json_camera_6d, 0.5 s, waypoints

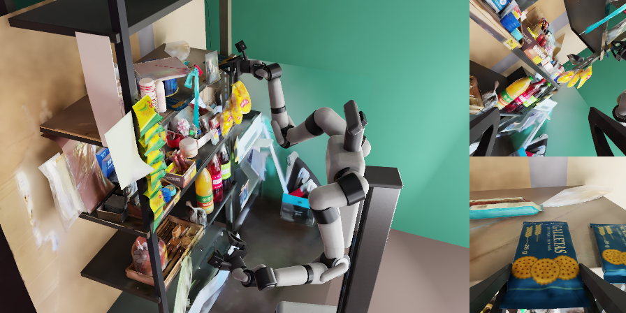R -43 -408 1984, -87 -17 47, 49 -48 73, 59. L -43 307 1607, -43 -63 64, 57 -74 -35, 81. Base. Camera 1197, 0 -83 -56
{"right": {"position": [-0.043, -0.408, 1.984], "rotation": [-0.099, -0.862, -0.497, 0.490, -0.477, 0.730], "gripper": 0.059}, "left": {"position": [-0.043, 0.307, 1.607], "rotation": [-0.695, -0.217, -0.685, 0.573, -0.742, -0.347], "gripper": 0.081}, "base": [0.000, 0.000, 0.000]}

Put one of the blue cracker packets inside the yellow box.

{"right": {"position": [0.040, -0.411, 1.957], "rotation": [-0.031, -0.787, -0.617, 0.152, -0.613, 0.775], "gripper": 0.057}, "left": {"position": [-0.043, 0.307, 1.607], "rotation": [-0.694, -0.219, -0.686, 0.575, -0.742, -0.345], "gripper": 0.080}, "base": [0.000, 0.000, 0.002]}
